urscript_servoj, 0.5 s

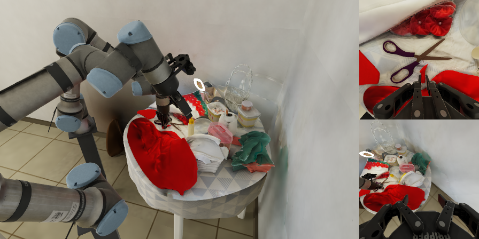R joints -71 -53 -112 -78 82 15, 370 -358 410, 47 2 -88, 3 -100 -1, 87. L joints -103 -106 -119 -45 90 -28, 452 62 21, 0 0 -100, 25 -97 0, 16. Camera 95 -903 820, 35 73 -59, 90 -43 0
servoj([-1.2404, -0.9239, -1.9568, -1.3627, 1.4372, 0.2654]) # right
rq_move(1) # right
servoj([-1.7948, -1.8567, -2.0773, -0.7785, 1.5691, -0.4895]) # left
rq_move(208) # left

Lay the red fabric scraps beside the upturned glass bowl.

servoj([-1.7931, -1.8101, -2.0522, -0.8490, 1.5694, -0.4878]) # left
rq_move(255) # left
